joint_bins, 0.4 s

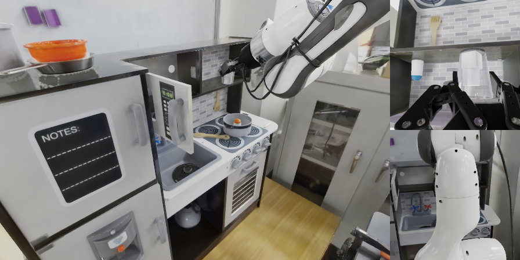R joints 2 10 -16 -129 -11 196 11, 710 -135 278, 83 -16 -53, 19 98 0, 50. Camera 238 455 458, 65 -58 -49, -68 -74 -3

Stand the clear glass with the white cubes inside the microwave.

154 124 132 121 146 131 112 29
